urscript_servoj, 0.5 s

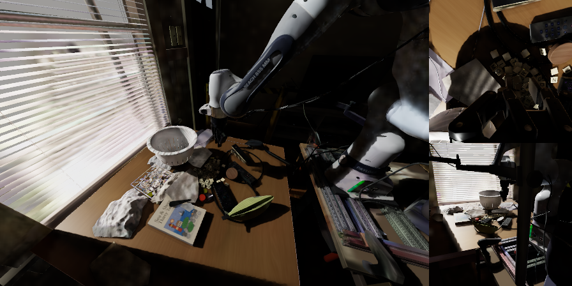R joints 0 25 -5 -120 2 145 -45, 578 -46 155, -1 0 -100, -64 77 0, 31. Camera 459 493 601, 20 -75 -63, -97 -26 1
servoj([0.0044, 0.4347, -0.0852, -2.0997, 0.0430, 2.5394, -0.7904])
rq_move(166)

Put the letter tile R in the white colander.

servoj([-0.1007, 0.5750, -0.0291, -2.0320, 0.0166, 2.6230, -1.0909])
rq_move(165)
